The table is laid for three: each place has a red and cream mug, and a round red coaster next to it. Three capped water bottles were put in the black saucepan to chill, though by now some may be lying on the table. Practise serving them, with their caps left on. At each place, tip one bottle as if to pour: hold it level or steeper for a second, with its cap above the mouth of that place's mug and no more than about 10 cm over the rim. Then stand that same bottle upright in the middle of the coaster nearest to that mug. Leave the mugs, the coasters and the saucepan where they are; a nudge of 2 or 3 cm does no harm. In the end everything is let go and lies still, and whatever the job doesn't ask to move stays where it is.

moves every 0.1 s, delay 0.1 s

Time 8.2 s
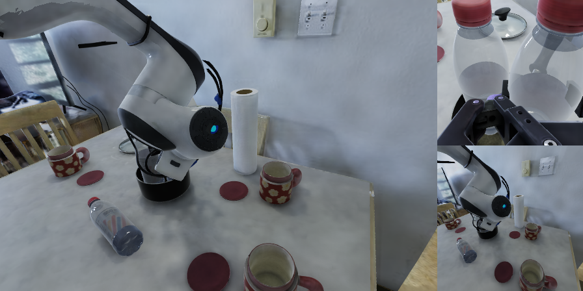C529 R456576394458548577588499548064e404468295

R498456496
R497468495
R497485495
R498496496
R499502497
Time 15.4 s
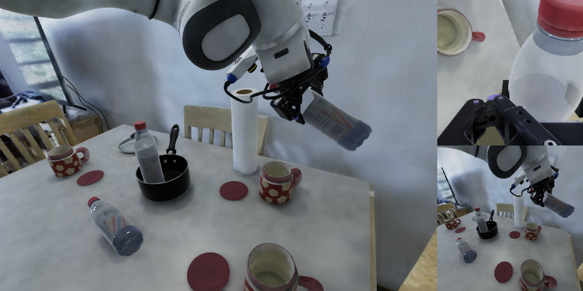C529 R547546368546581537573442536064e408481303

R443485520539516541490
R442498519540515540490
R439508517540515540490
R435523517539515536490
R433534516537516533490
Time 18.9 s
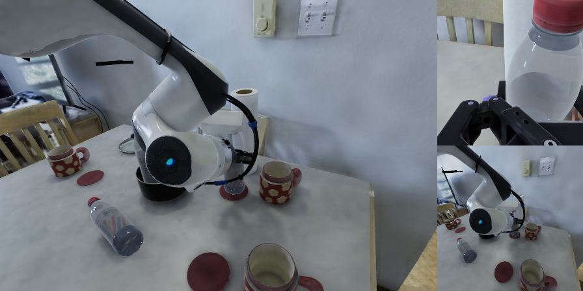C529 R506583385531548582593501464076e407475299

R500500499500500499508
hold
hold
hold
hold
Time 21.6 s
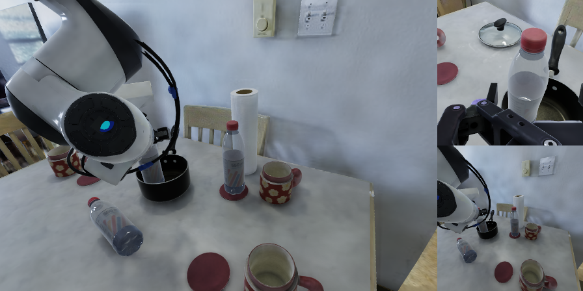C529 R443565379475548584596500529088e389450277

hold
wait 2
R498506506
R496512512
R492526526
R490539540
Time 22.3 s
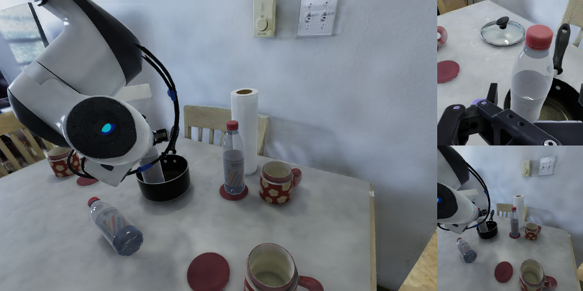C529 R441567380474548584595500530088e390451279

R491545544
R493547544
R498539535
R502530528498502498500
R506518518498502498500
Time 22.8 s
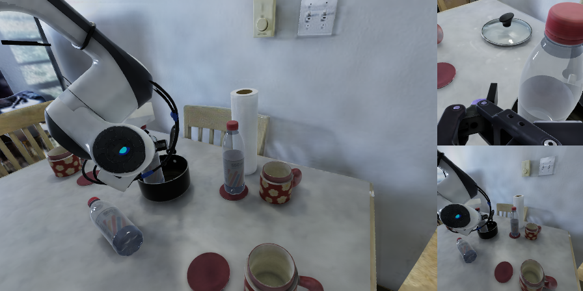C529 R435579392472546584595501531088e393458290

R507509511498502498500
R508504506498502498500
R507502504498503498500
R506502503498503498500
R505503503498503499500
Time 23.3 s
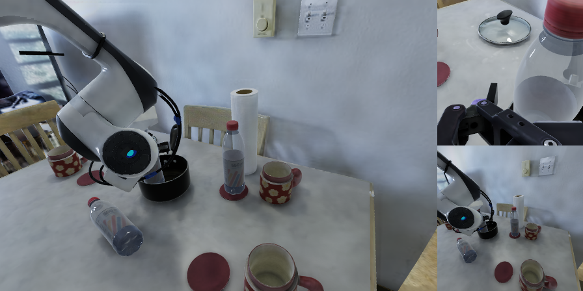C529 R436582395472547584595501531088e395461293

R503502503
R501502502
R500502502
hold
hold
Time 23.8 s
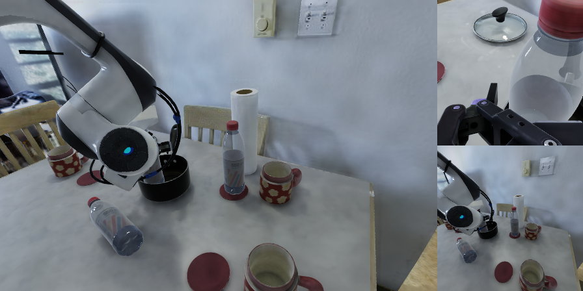C529 R437583396474548584596500529088e394461293

hold
hold
hold
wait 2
R500499499500499500460
R500499499500499500460
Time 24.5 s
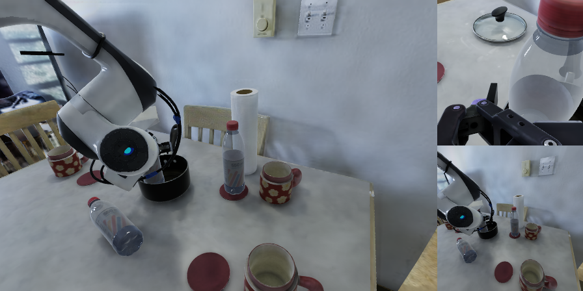C529 R437583396475548584596500529087e394461293

R500499499500499500460
R500500499500499500460
R500500499500499500460
R499500498500499500460
R499500498500499500460
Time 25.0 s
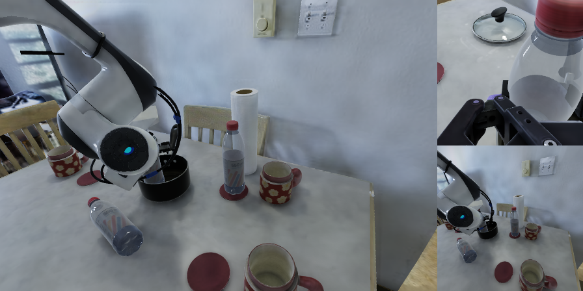C529 R437583396475548584596500529064e394461293

R499500498500499500460
hold
hold
hold
hold
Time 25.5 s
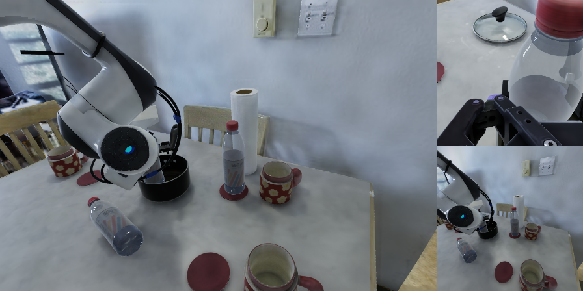C529 R437583396474548584596500529064e394461293

R500493498
R500487498
R500470499
R500453499
R500439501
R499432500
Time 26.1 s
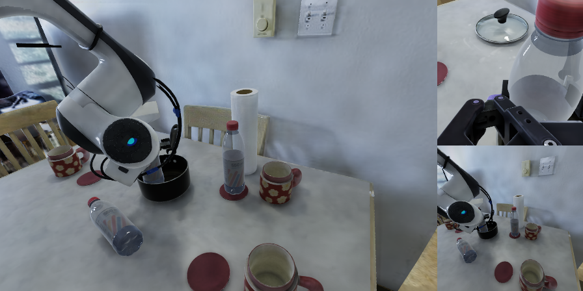C529 R438578396473549583595501531064e393459292

R497442498
R495455495
R494473493
R494485494
R494492495
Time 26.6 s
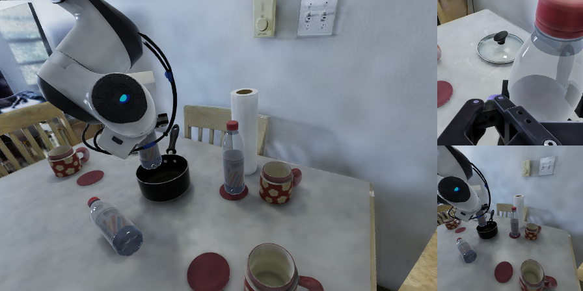C529 R439563397472548583595501531064e389453285

R495494496
R496493497
R496492497
R496491498
R496492499
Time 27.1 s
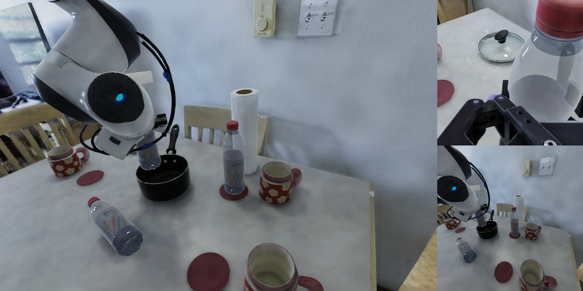C529 R438562396473548583595501531064e389453284

R497494499
R499498500
hold
R502502501
R503502501
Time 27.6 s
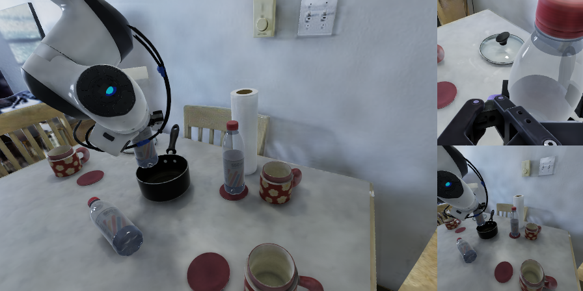C529 R437560396474549583595500530064e387451282

R502501502
R502501502
R501501502
R501502502
R501502502
R501502502
R496496502
R491490503500498500490
R470486504500494500490
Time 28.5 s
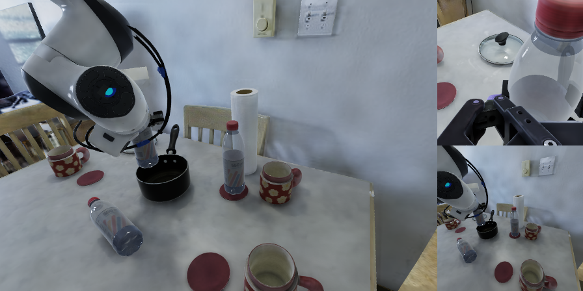C529 R437560396474548584596501529064e387451282

R451484505500490500490
R426486504499484503490
R409491501497480506490
R401496498491480516490
R400499496486480524490
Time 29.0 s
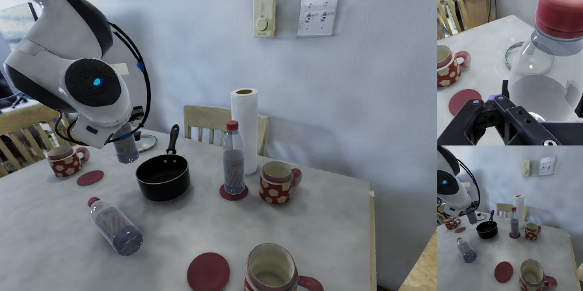C529 R416558400461548578590504543064e383450282

R405501496480482532490
R410503497475483536490
R415508500471484537490
R418511504469484538490
R419514507466484537490
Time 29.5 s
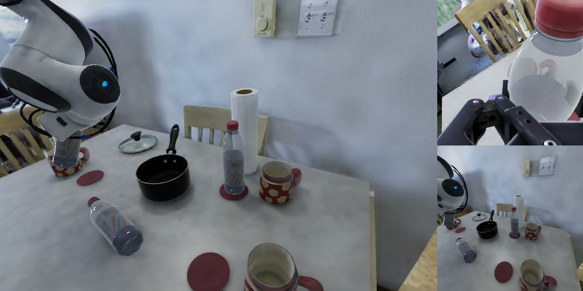C529 R380558400428542555569549553064e382452286

R420516508464483537490
R423516508462482536490
R426516508460482535490
R434516508458482534490
R439515507457482534490
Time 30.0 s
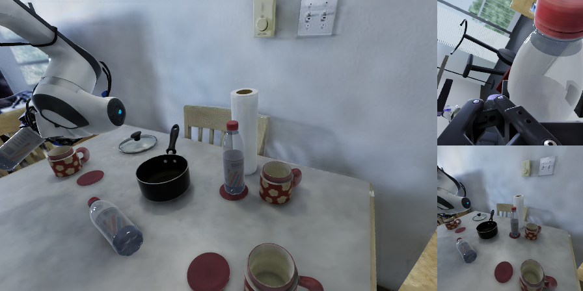C529 R348563402405520526527592530064e385466303

R450515507460484530490
R459515506464486527490
R474514506473490520490
R485511506482493515490
R496503506490495509490
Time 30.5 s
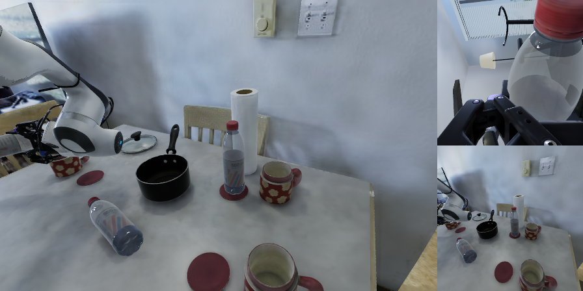C529 R329571403400495508494599487064e387485317

R501496505495497506490
R503491504497497505490
R503489503499498504490
R503490501499498504490
R502491500499498504490
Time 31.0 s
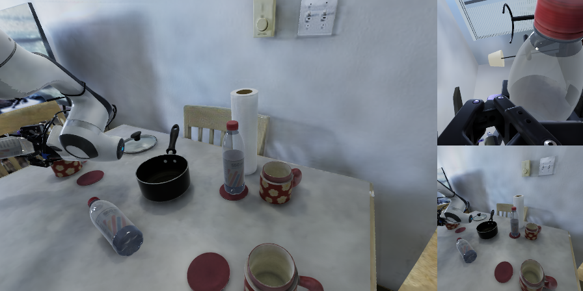C529 R328572404401492506491598481064e387490319

R502493500499498503490
R503496500
R503499500
R503500499
R502500499
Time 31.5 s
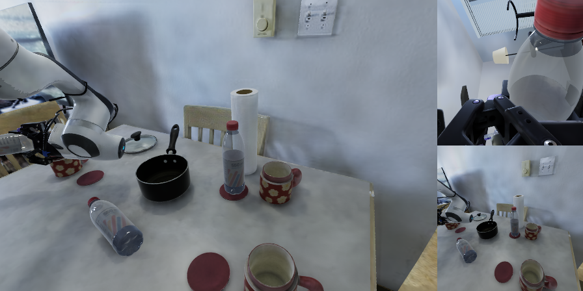C529 R328570404401489505488597480064e388491319

hold
hold
R499500498
hold
hold
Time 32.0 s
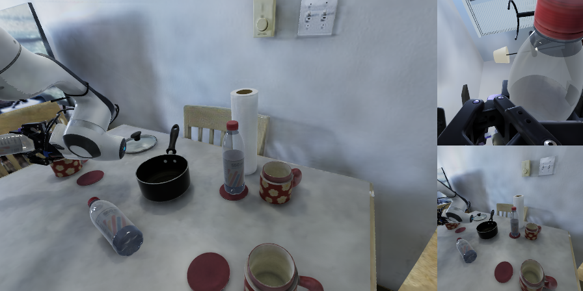C529 R329570404401488505488597480064e388491319

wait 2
R503495500503500498490
R505490500507499496490
R514483502518497490490
R522478502529495484490
R532478503539493479490
R537480504545492476490
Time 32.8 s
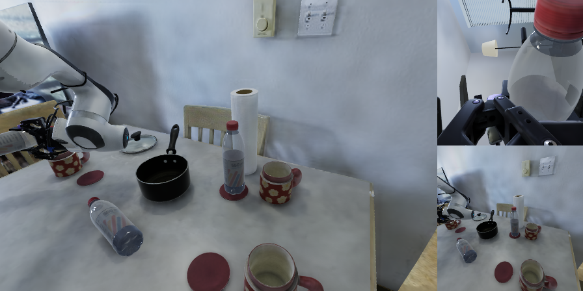C529 R332567404400496499496600497064e389489318

R541486506549492476490
R543493508551492477490
R544501508552492478490
R544506508552491479490
R543512508553491481490
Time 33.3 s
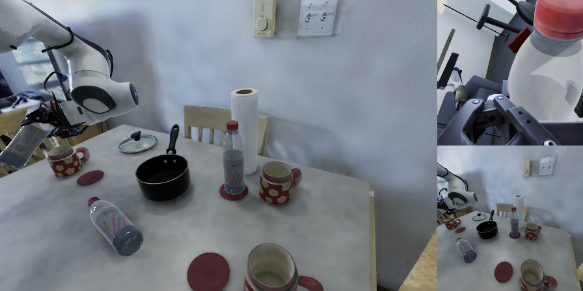C529 R349562406404527495520582554064e388479313

R542515507553491483490
R539520504552491485490
R536524501551491486490
R529530498544493488490
R524533497537494490490
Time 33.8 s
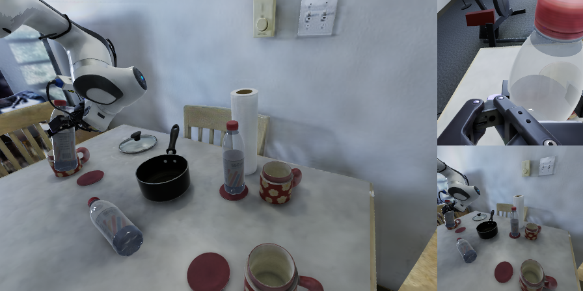C529 R364569411411545507522528594064e389475310

R513531497525497494490
R505529498515499497490
R500524501509501499490
R498521503506502499490
R497514504504502500490
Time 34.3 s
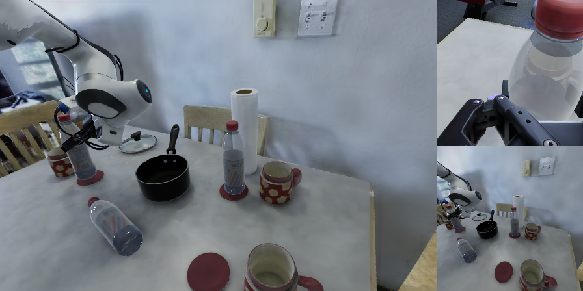C529 R370580409414548513517504598064e391476310

R498508504503502500490
R499503504503502500490
R500501505504503500490
R500501505504503499490
R500501505504503499490
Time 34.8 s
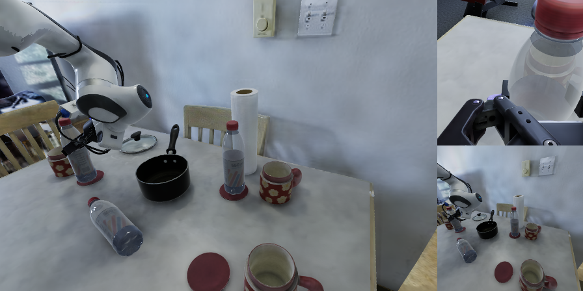C529 R369582409413548514517503598064e391477311

R499501502502502500490
hold
hold
hold
hold
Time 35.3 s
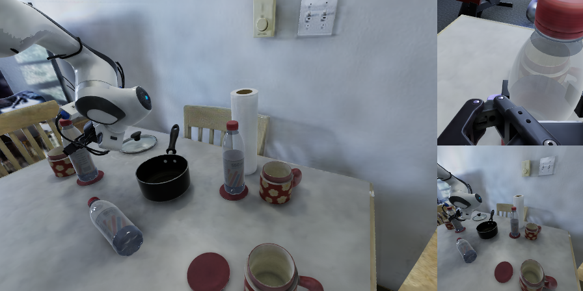C529 R369583410414548516519501598064e391477311

hold
hold
hold
hold
hold
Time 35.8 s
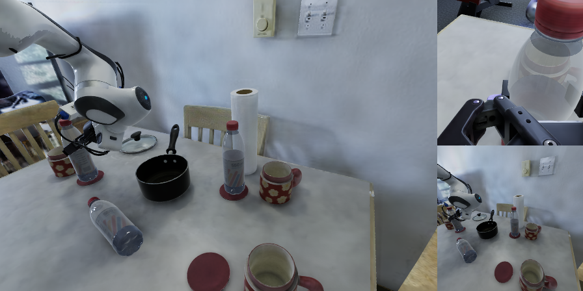C529 R369583410414548517519501598064e391477310

hold
hold
hold
R501499500500500499524
R501500500500500500524
R501500500500500500524
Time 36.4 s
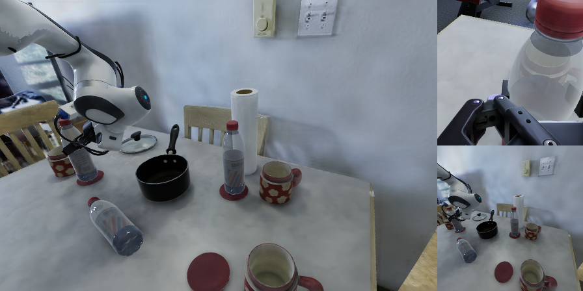C529 R369582410414548517519500598068e391477310

R501501500500500500517
R500502499500500500508
R500503499
R500502499
hold
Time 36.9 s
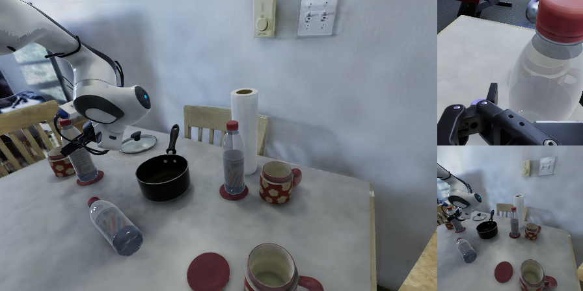C529 R369582410414548517519500598088e391476310

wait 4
R505496500
R510492499
R522480497
R533470494
R540466485496501494500
R544466476492502487500
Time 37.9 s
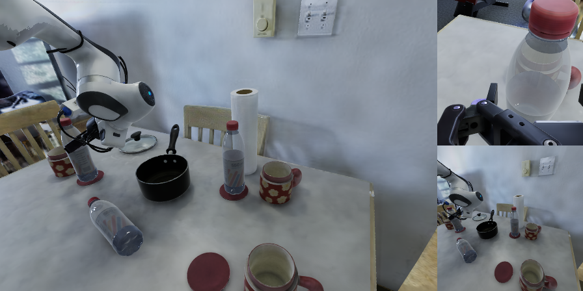C529 R375578409415549519521499598088e392474308

R539476465485507477500
R531485455481511468500
R524496447478514461500
R519502441477516457500
R517506438478516457500
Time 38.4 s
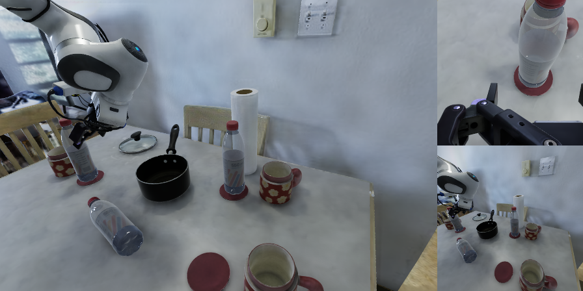C529 R392574398437577515532507594088e385461297

R519509436479517458500
R520511438481517460500
R522513442482517461500
R523515447483516462500
R523517452484516463500
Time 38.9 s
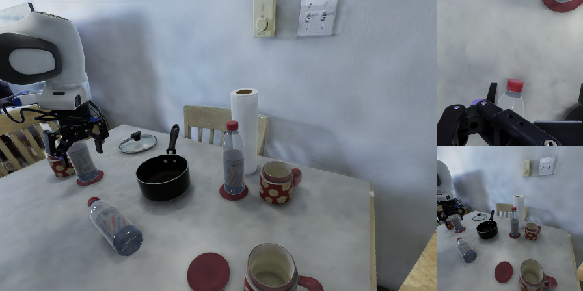C529 R400579376487599496554510584088e372449285

R523522460487513469500
R524525466490511474500
R522523478495508483500
R520520488498505489500
R515512498499503493500
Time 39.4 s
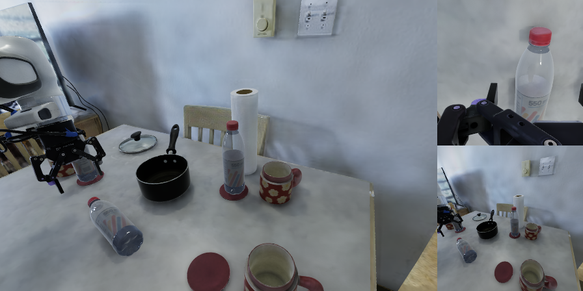C529 R406587359518596480567503575088e369448283

R511506504500502495500
R508501507500501496500
R506500508501501496500
R506499508501500496500
R506500508501500496500
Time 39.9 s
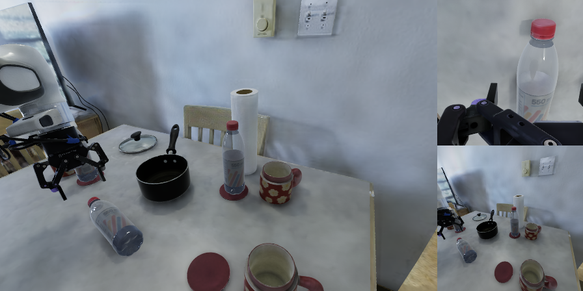C529 R408589358520596479568502573088e369449285

R505500507
R504501506
R503500505
R503500504
R502500503
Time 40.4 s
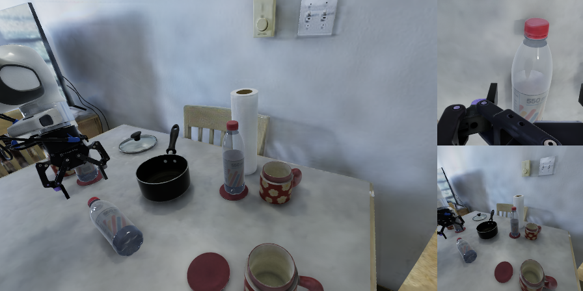C529 R409589359523595479568500573088e368449286

hold
hold
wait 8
R502507496
R505515493
R513533486
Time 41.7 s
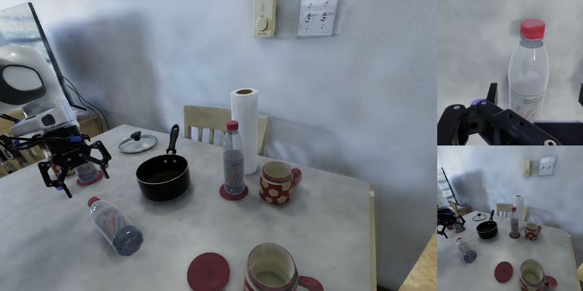C529 R409590360523595479568500573088e368450287

R521549481
R524555478
R525553478
R519541484
R514530489
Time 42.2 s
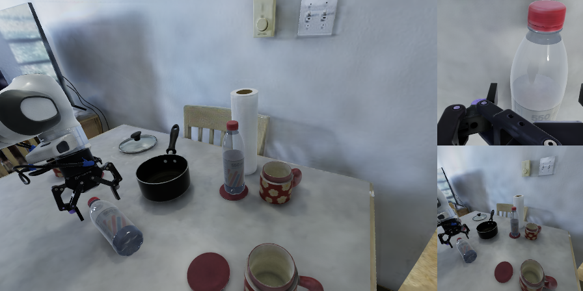C529 R416605353523595478569500572088e370455294

R508516494
R504508497
R502503499
R502501499
R502501499
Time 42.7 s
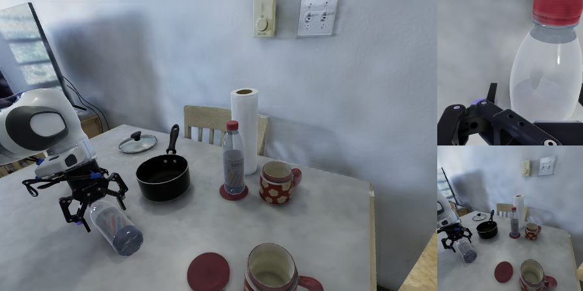C529 R418610351523595477569500572088e371458298

R502501499
R501501498
R500501497
R499500498
R498499499
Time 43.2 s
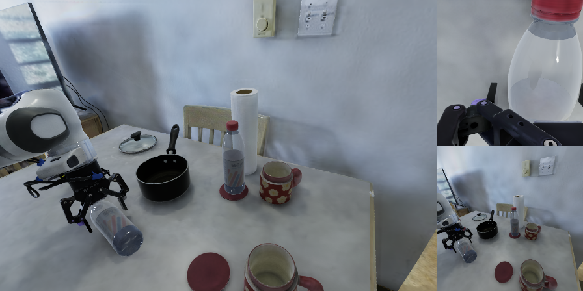C529 R419611351523595479568500573088e371458298

R498499500
R498498500
R498498500
R498498500500500501460
R499498500500500501460
R499498500500500501460
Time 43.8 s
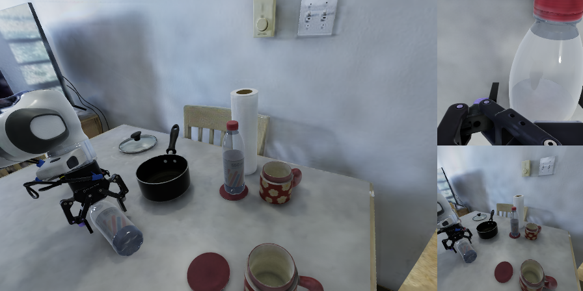C529 R419611351523595479568500574080e371458298

R500498499499500500460
R499499499499500500460
R499500499499500500460
R499500499499500500460
R499500499499501500460
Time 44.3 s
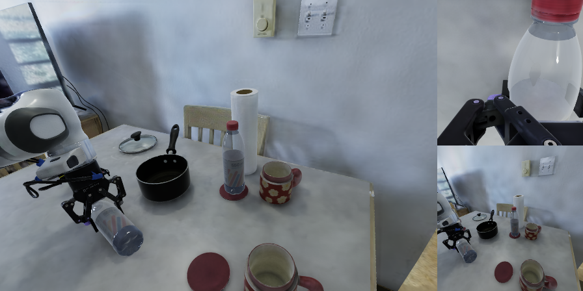C529 R419611351523595480567500574064e372458298

hold
hold
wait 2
R500493500
R500487501
R500473502
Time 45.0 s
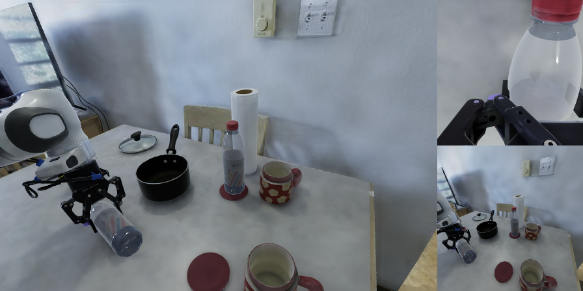C529 R418610350522595478568501574064e372457297

R501462502
R501462502
R501466502
R501478500
R501489498
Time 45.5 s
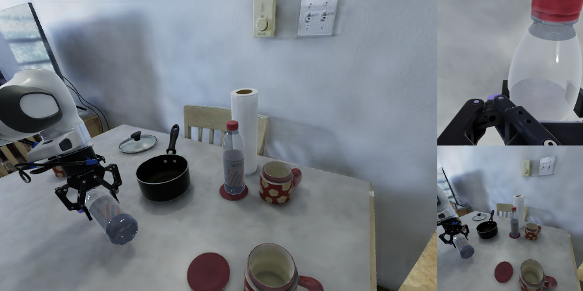C529 R418600352521595478569501572064e372453291

R502496497
R502499498
R502499499
R502499501
R501499502
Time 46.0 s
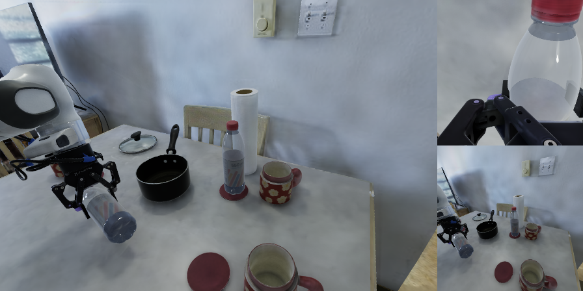C529 R418598351522595478569501573064e371451289

R501499502
hold
hold
R504494500501498500490
R507488499
R524480494501491500490
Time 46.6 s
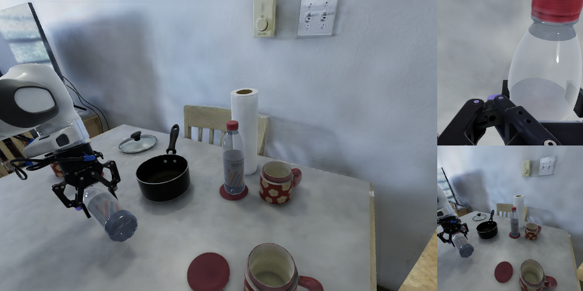C529 R419597351523595478568501574064e371451288

R539473489500486501490
R558471482500479501490
R572472478500474502490
R579475476496472502490
R581478476493471503490
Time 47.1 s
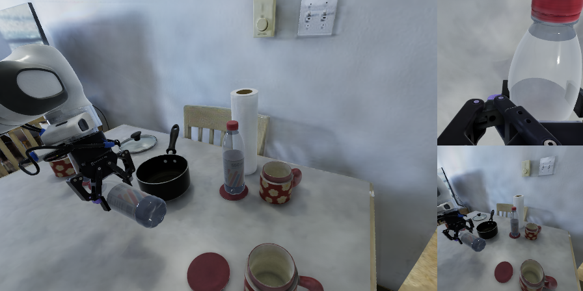C529 R437588346527595482549502587064e375448282

R580481478486472502490
R582483483482473501490
R585484485476474498490
R589488486472474496490
R592491486469475494490
